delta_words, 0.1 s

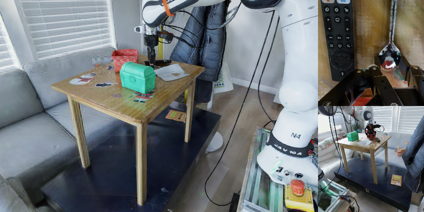R -40 348 982, -2 100 1, 16 2 -99, 34. Camera 361, 0 52 85, 100 -1 0

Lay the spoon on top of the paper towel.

R right 6 near 2 tipnear 1 open 12
